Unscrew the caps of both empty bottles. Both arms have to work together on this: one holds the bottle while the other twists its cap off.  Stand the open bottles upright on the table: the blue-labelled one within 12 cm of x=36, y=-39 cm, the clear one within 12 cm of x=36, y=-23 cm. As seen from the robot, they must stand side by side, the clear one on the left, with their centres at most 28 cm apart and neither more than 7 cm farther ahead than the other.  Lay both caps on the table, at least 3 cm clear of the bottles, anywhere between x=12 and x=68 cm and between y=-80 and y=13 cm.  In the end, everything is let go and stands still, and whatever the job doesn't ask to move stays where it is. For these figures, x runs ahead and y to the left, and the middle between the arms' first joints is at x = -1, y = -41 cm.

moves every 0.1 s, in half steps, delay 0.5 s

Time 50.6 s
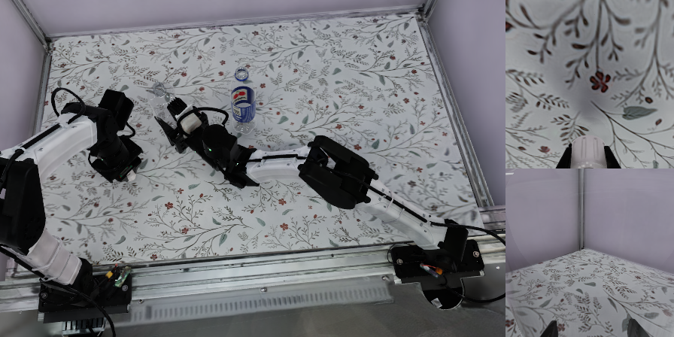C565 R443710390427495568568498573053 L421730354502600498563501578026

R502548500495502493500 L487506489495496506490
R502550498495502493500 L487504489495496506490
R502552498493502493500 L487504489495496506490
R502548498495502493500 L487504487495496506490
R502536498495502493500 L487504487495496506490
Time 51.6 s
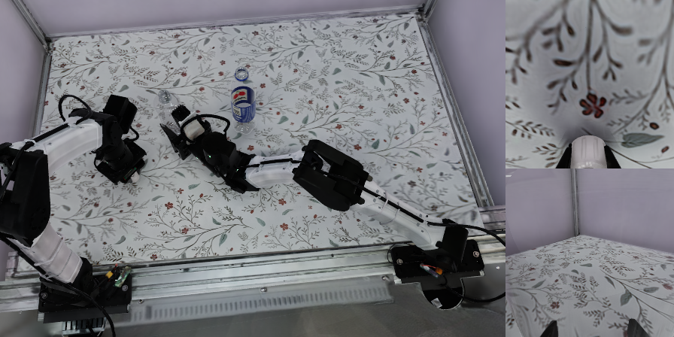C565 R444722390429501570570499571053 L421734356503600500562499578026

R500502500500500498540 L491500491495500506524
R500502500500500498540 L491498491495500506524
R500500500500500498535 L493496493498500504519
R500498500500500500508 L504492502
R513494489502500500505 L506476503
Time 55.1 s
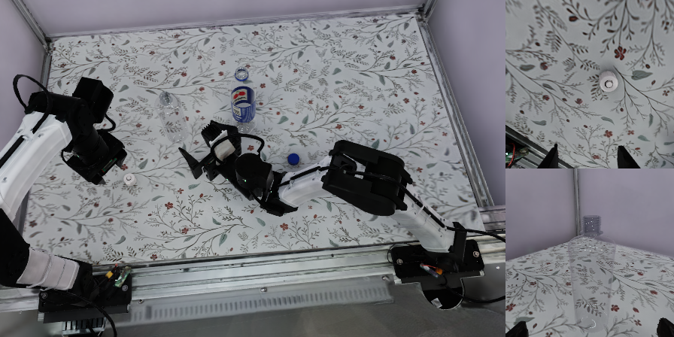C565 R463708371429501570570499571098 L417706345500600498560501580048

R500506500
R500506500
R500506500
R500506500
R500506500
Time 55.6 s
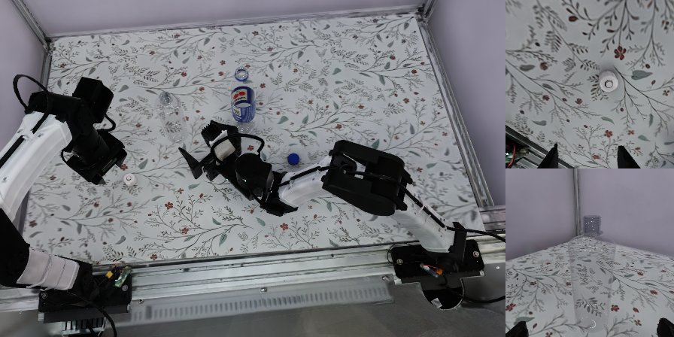C565 R463708371429501570570499571098 L417706345500600498561501580048

R500506500
R500506500
R500506500
R500506500
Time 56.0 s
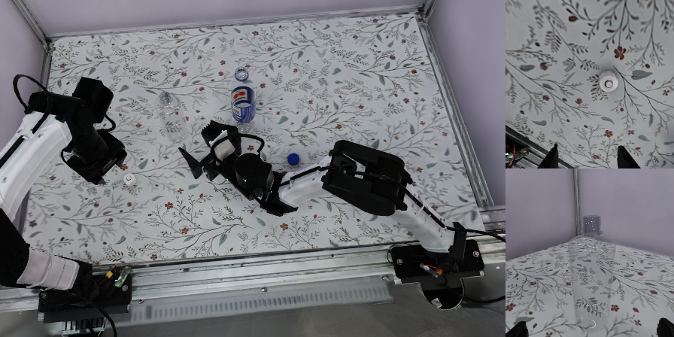C565 R463708371429501570570499571098 L417706345500600498561501580048

R500506500
R500504500
R500504500
done
